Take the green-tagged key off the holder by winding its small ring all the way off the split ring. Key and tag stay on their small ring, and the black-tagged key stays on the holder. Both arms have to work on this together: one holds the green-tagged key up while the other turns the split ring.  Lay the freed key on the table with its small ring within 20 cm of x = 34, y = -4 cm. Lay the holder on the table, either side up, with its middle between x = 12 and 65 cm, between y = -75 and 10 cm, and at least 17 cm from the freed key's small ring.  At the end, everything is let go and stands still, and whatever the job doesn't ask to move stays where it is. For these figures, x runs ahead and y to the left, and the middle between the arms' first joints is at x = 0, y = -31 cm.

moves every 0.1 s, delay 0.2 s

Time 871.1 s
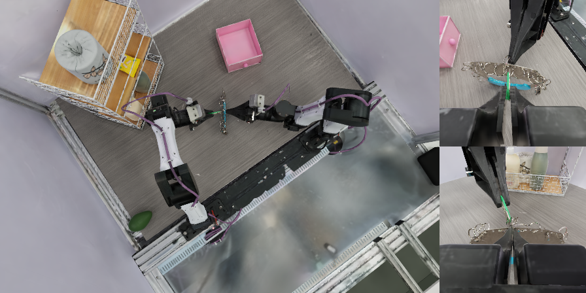C584 R503760313401493511511500599003 L491757310593524528529500404003

R499488500500500505498 L509496495
R499489500501500505498 L508495496
R499488500501500505498 L507495496
R500489500501500505498 L508494496498501497498
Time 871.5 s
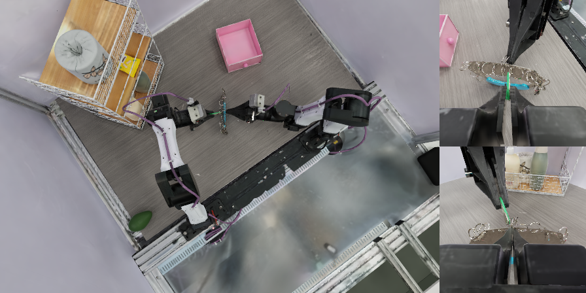C584 R503760313401493511511500599003 L492758310593525528529499404003

R500489500501500505498 L508494495498501497498
R500490500500500505498 L508494495498501497498
R500489500500500505498 L508494495498501497498
R500489500501500505498 L508494495498501497498
R500489500501500505498 L507494495498501497498
R500489500501500505498 L507494495498501497498
R500489500501500505498 L507495495498501497498
R500488500501500505498 L507495495498501497498
R500487500501500505498 L507495495498501497498
R500487500501500505498 L506496495498501497498
R500486500501500505498 L506496494498501497498
R500486500501500505498 L506497494498501497498
R500486500501500505498 L506497494498501497498
R500486500501500505498 L506497494498501497498
R500486500501500505498 L506497494498501497498
R500486500501500505498 L506497494498501497498
R500486500501500505498 L506497494498501497498
R500487500501500505498 L506497494498501497498
R500488500501500504498 L506497494497501498498
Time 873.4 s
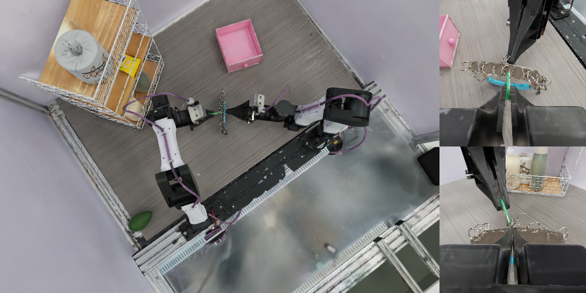C584 R503759313401492511511500599003 L492758310593525528529500404003

R500489500501500504498 L506498494497501498498
R500489500501500504498 L505499494497501498498
R499491500501500504498 L505499494497501498498
R499491500501500504498 L505500494497501498498
